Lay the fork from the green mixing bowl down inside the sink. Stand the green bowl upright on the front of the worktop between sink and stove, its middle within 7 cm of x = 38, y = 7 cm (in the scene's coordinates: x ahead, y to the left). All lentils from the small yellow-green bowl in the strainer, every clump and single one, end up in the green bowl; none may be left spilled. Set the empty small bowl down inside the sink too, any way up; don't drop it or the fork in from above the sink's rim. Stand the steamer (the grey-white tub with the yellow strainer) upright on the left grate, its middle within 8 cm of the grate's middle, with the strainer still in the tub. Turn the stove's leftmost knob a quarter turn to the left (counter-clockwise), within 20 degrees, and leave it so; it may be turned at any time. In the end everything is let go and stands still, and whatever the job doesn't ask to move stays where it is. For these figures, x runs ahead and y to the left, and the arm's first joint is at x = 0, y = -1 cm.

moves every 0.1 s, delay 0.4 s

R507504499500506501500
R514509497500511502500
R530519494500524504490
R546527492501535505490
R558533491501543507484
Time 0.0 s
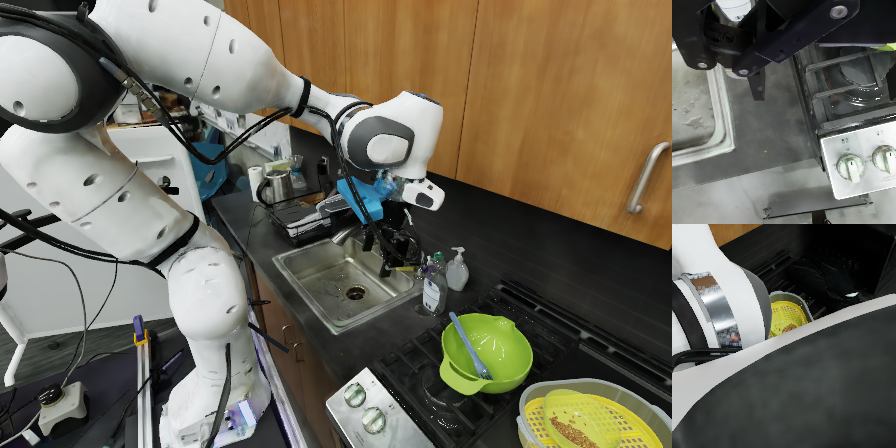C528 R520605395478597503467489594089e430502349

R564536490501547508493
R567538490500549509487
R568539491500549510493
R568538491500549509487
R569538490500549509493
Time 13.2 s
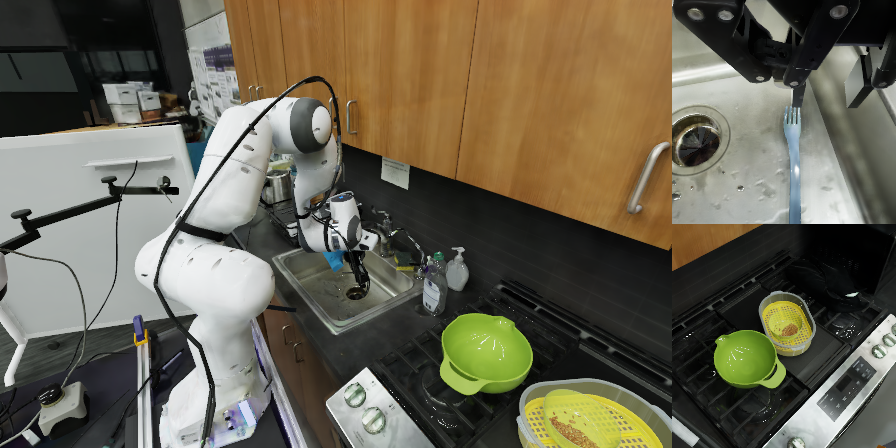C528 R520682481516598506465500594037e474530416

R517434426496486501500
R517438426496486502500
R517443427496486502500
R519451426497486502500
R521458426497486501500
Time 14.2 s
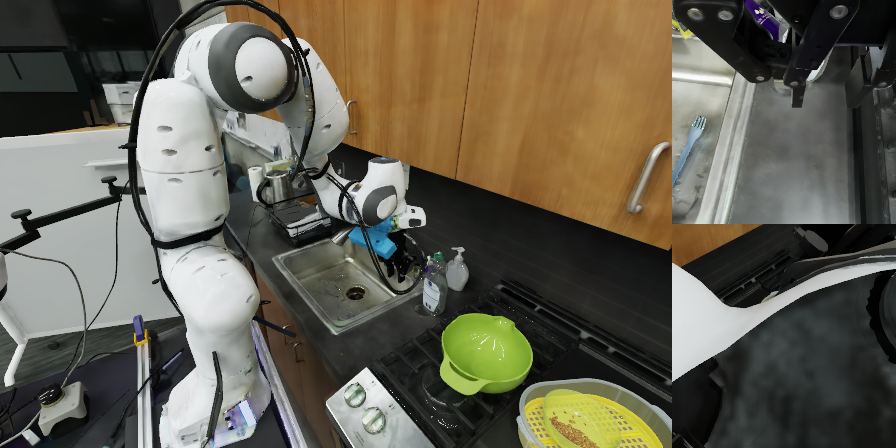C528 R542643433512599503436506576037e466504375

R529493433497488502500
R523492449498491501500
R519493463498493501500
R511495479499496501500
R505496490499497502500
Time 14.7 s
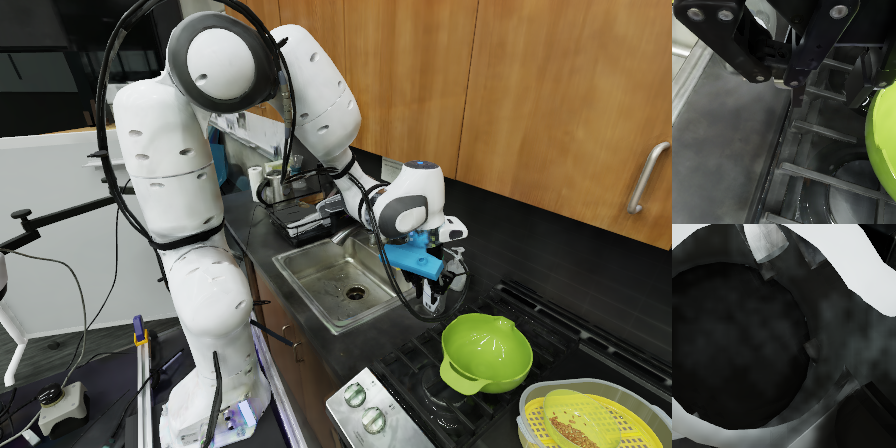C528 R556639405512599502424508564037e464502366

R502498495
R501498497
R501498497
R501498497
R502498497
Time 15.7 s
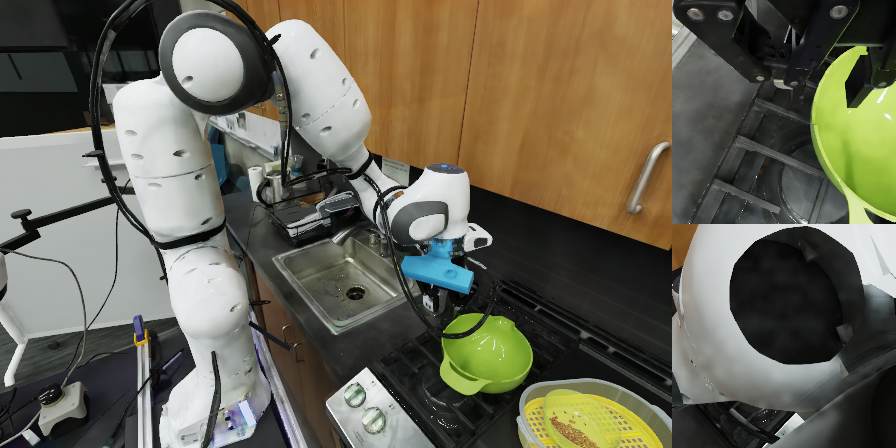C528 R562637393510599501419508558037e465502364

hold
hold
hold
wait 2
R500507499
R500513499
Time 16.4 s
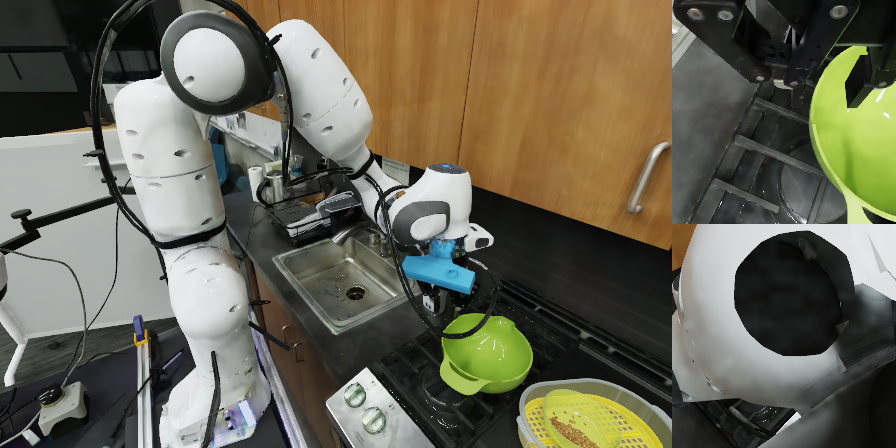C528 R562637393510600501419508558037e466503365

R501527498499500499500
R503537498498500498500
R505542499498499497500
R505543499499499497500
R505537499
R505530499
R505520500
R505513501
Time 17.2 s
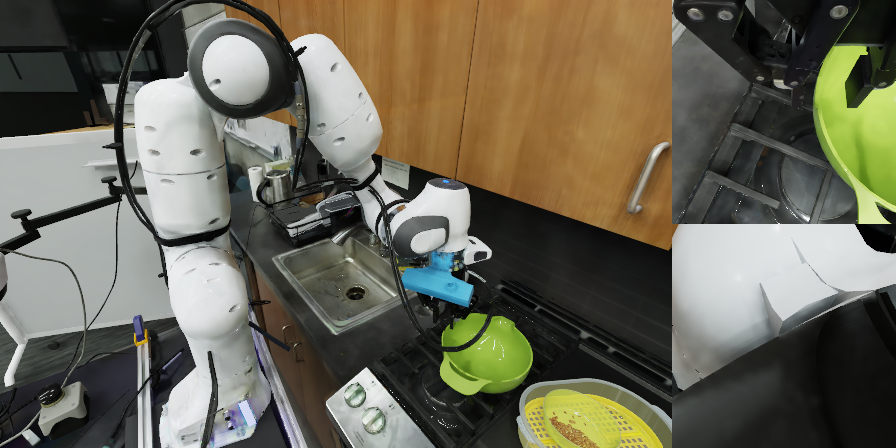C528 R562646392509600499419508558037e472505368

R505507502501500498464
R505503502501500497464
R505501501501500497466
R504500501501500497477
R504500501500500498487
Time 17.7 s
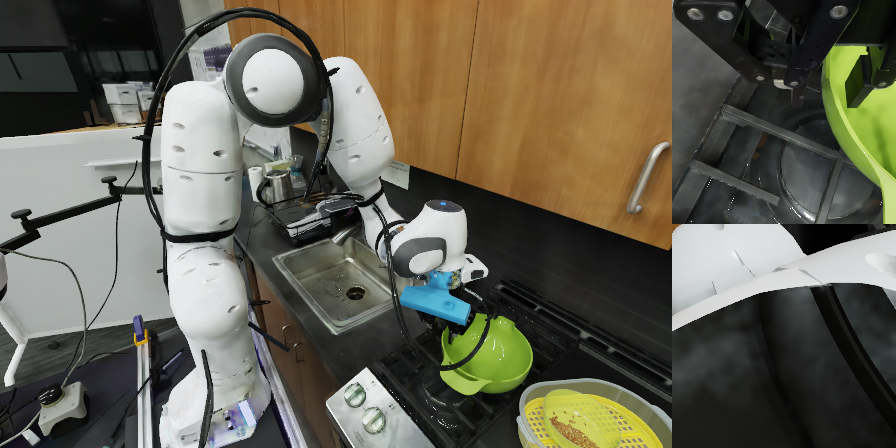C528 R563656392509600498419508557035e480508372

R503500501
R502501501
hold
R500496501
R499490502
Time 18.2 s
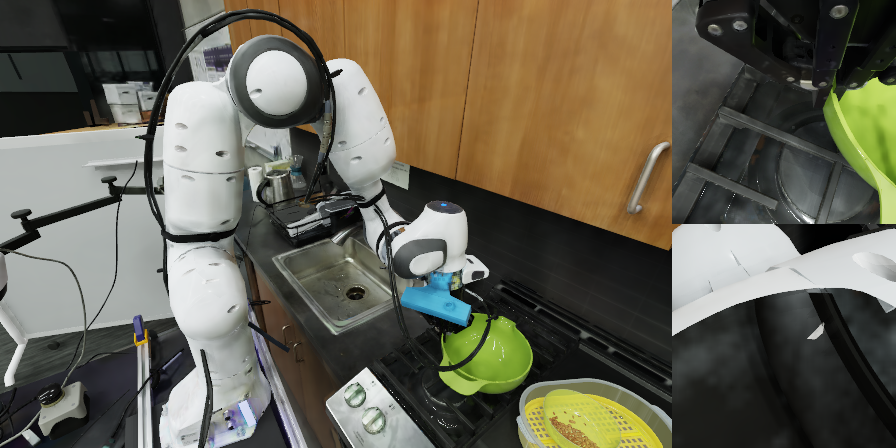C528 R563656392510600499419509558005e480509372

R497478503
R496466505
R494463505
R492463504
R491471502
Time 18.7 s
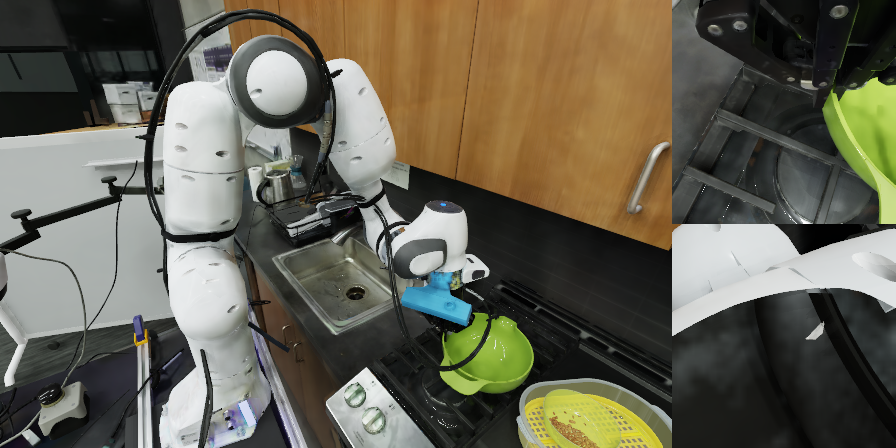C528 R564656392511599499419509558004e480508372

R491480500
R491487499
R490490498
R490491498
R491491498
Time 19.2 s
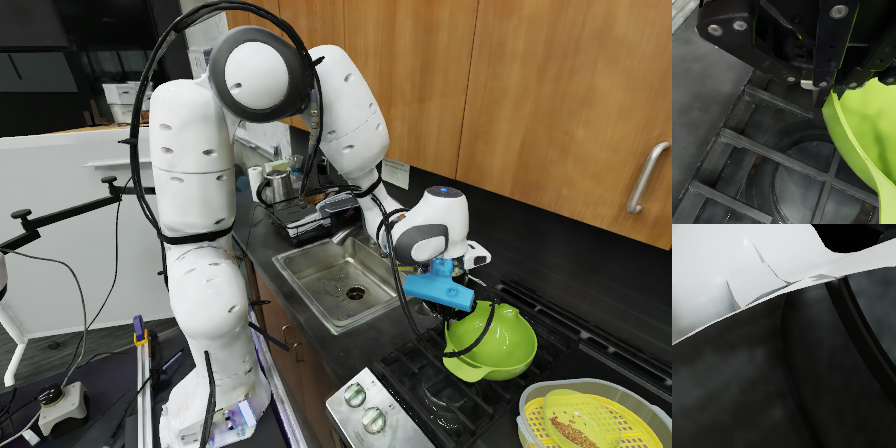C528 R565648394512599500418510557004e475506370

R492491499
R494492499
R496495499
R497498499
hold
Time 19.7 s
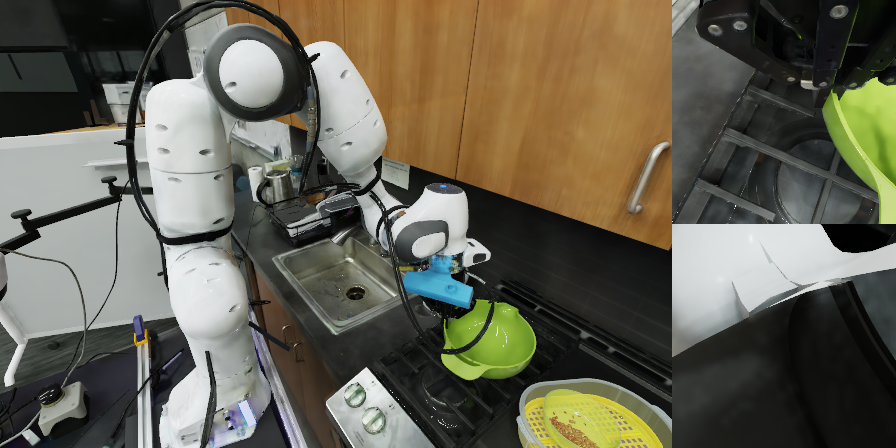C528 R564647394511599499419510557004e474506369

R500502499
R501502500
R502502500
R502501501
R502501501
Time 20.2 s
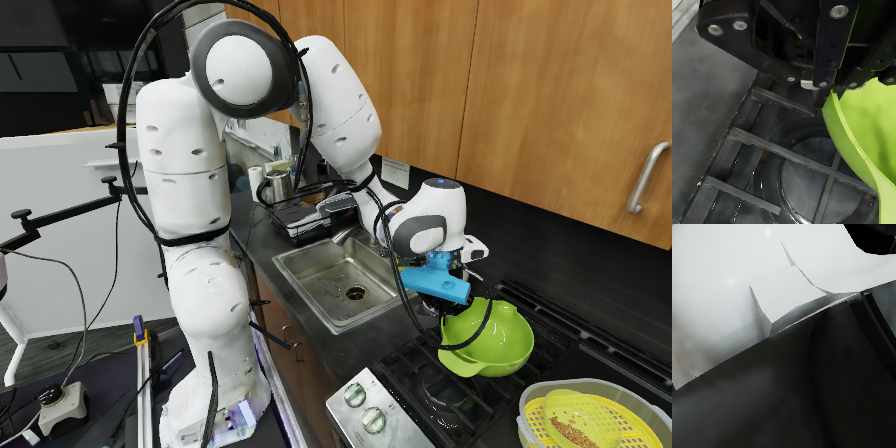C528 R562645394511599498419510558004e471504368

R502501501
R502501501
R502501500
R502501501
R495502507500501500496
R488502514500502500496
R470503530500505501496
R454503543500508501496
R441502554500511502496
R433499559501512502496
R430497558500513502496
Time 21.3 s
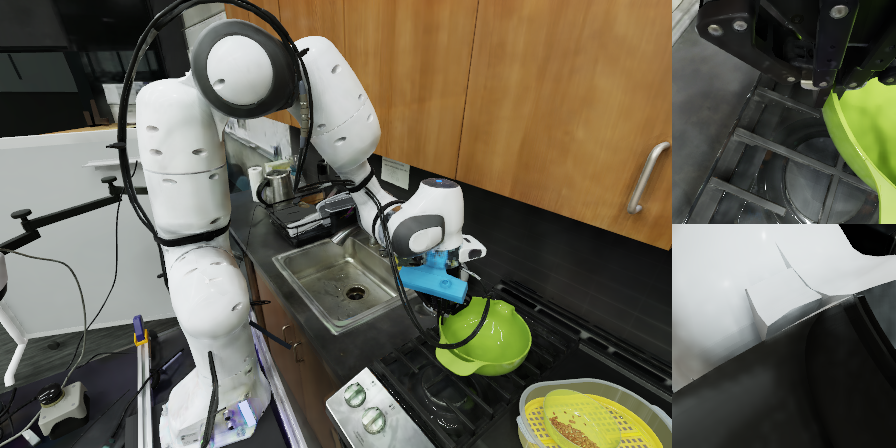C528 R561645396511599498420510559004e471504369

R429496556500513502496
R430496554499513503496
R431497553499513503496
R435502550499513503496
R438506547499513503496
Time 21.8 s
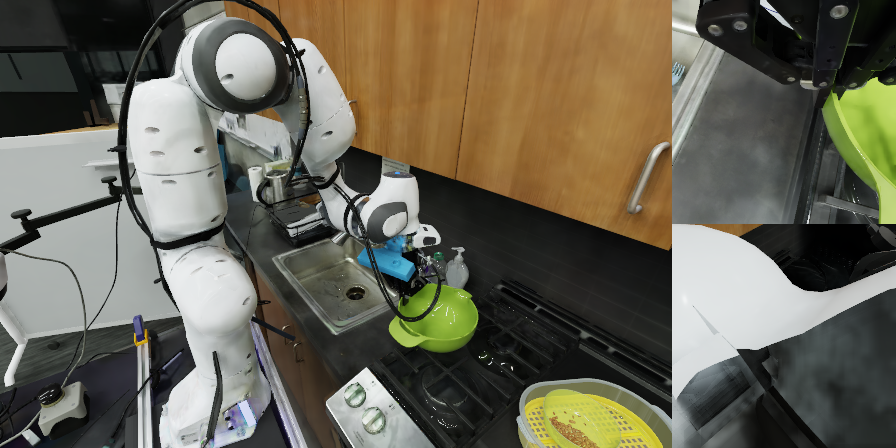C528 R540648418508600497428508568004e466503372

R449522537499512503496
R460538529499510503496
R476555517499507503496
R489566510500505502496
R498566506500503502496
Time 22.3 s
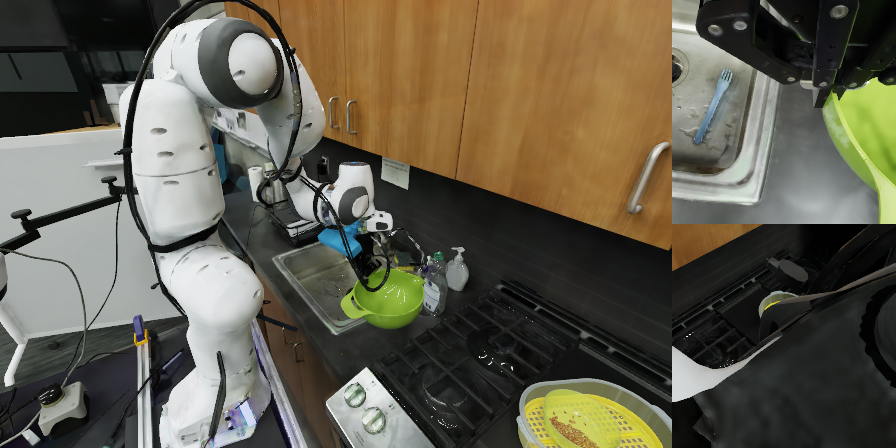C528 R516649439506600495438507578004e461503376

R503563505
R505553505
R505545506
R504534506
R503525506
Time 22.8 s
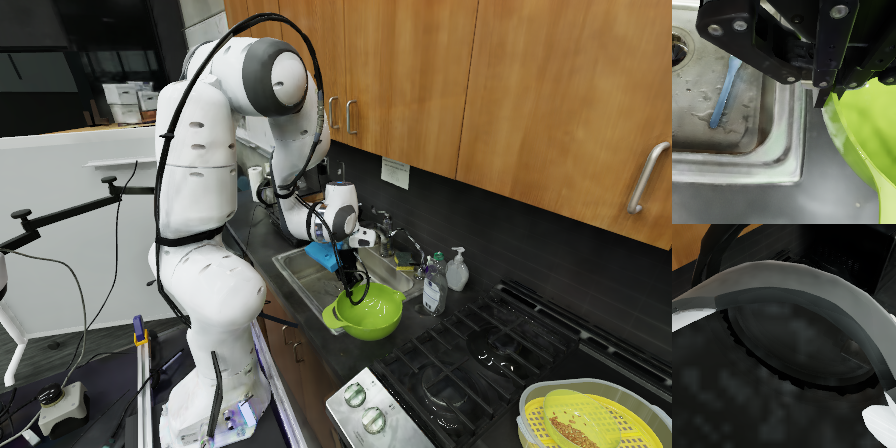C528 R507665443503600494443507582004e469508387

R503516506
R503510505
R503506504501501499532
R502504503501501500532
R502504503501501500531
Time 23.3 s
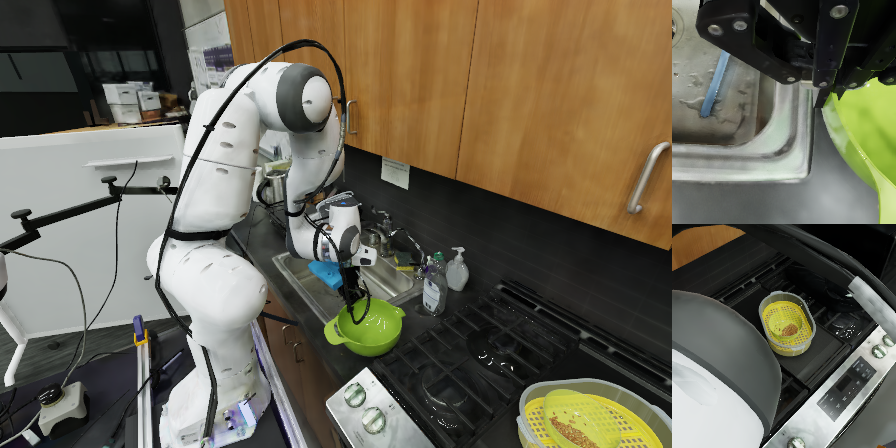C528 R507679443502600493443507582004e477516398

R501504503501500500521
R501504502501500500511
R500504501
R500503500
hold
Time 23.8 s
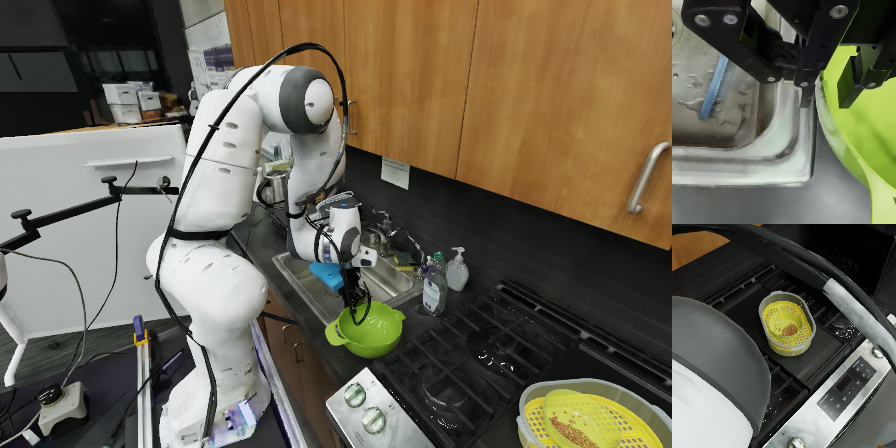C528 R508680444503600494443507582030e477517399

hold
hold
hold
hold
R500489500
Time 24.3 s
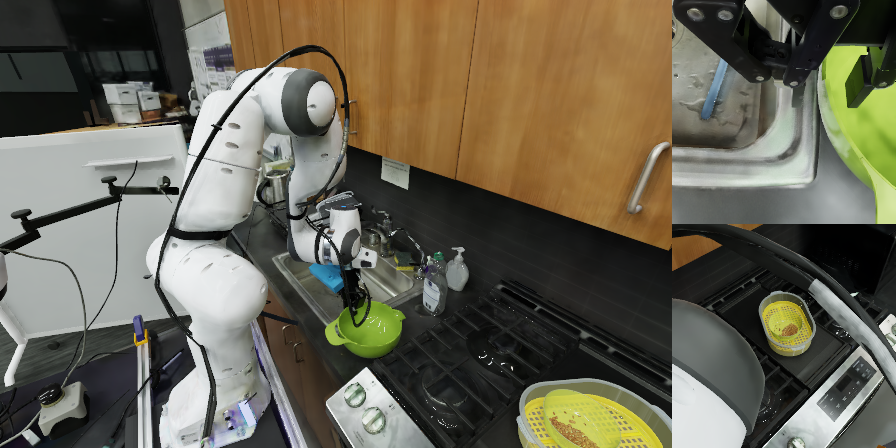C528 R508681444502600494443506582037e478518399

R500478501
R501456500
R500436497499501500500
R510429477500505501500
R520429457501507502500
R529437437502509502500
R533445426503511502500
R534453424503511502500
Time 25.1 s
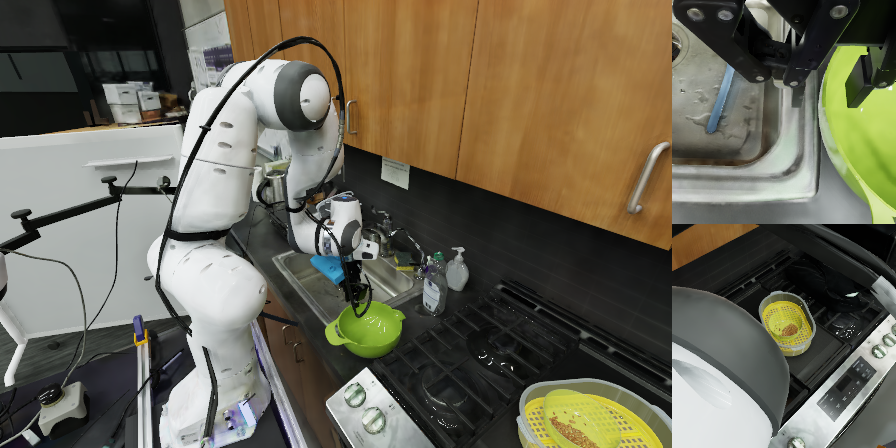C528 R510673447504600495445506583037e475514395

R534459424503511503500
R535467426504511503500
R536473428504511503500
R537481429505511503500
R539486430505511504500
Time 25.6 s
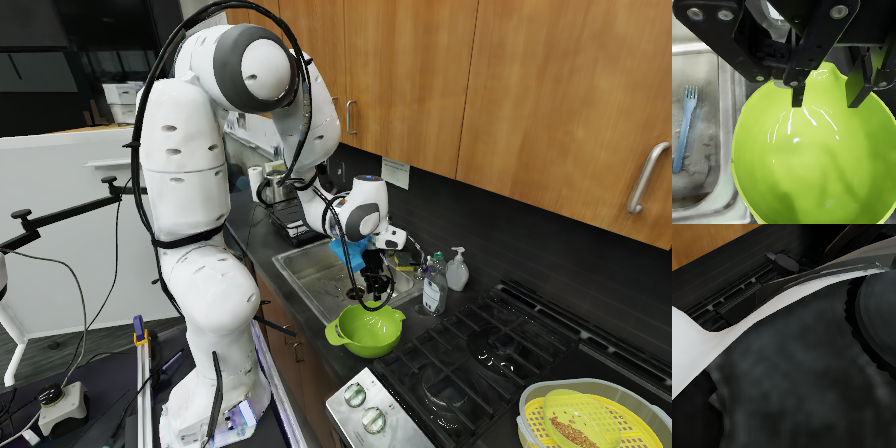C528 R527653428504600499459503591037e466504376

R541490432505510504500
R545491434505510504500
R547494436505510503500
R550497437505510504500
R551500437505510504495
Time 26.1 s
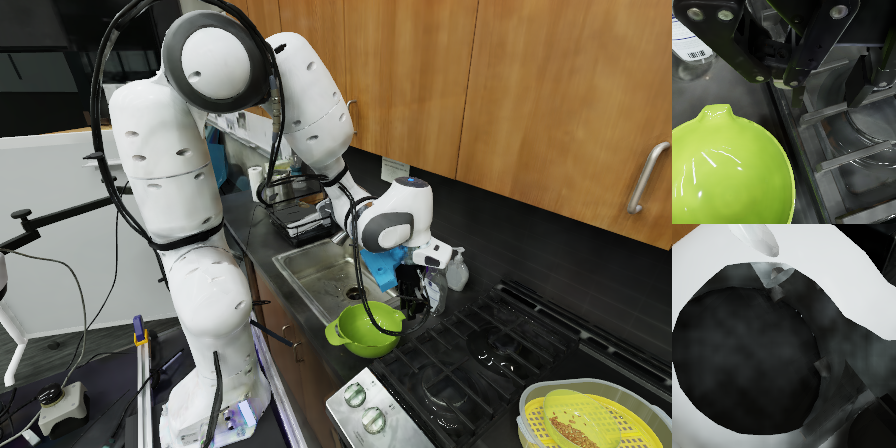C528 R545646401504600503476498597037e464502366

R553501438505510504495
R554501438506510504500
R555501439506510504500
R556501439507510504500
R557502440507510503500
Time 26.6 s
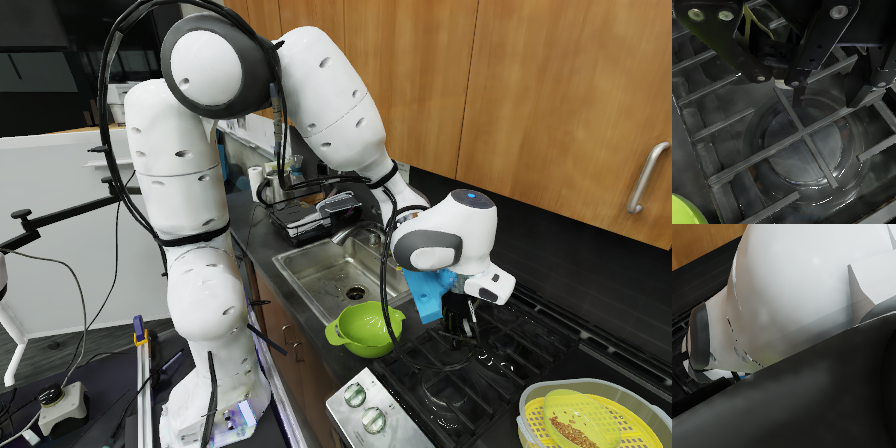C528 R564643374505600507494493600034e470504363

R558502441507510503500
R559502441507510503500
R556502446507509502500
R554503450507508502500
R544503463507505502500
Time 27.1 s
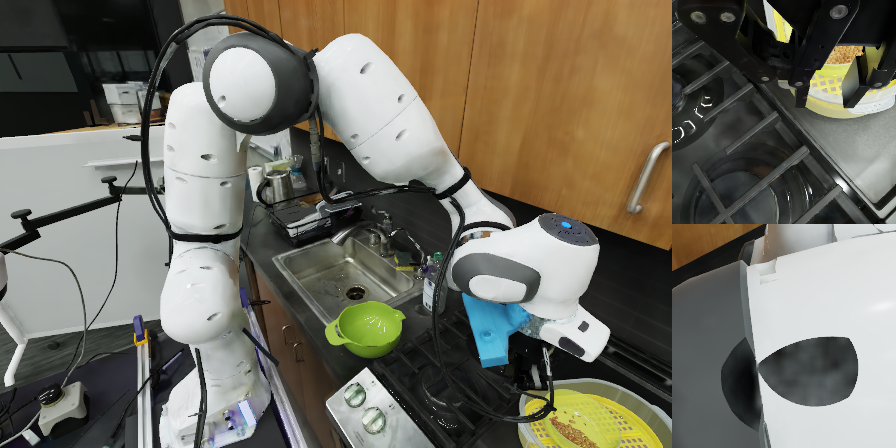C528 R584641348505599511512489599032e485510361

R535503474507503502500
R524502489506500501500
R515501500506498501500
R508500507505497500500
R504499509505497500500
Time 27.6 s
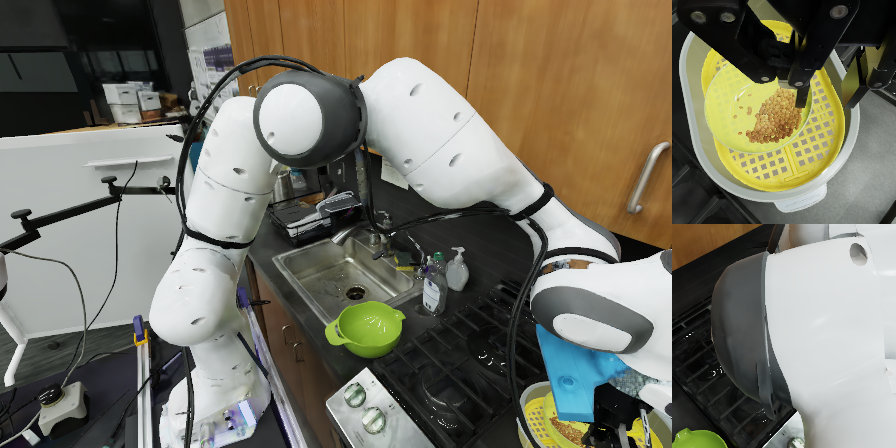C528 R602641326506599513527486595032e499520357

R502498509505497500500
R501498509505497500500
R501498507505498500500
R500499504503498500500
R500500502
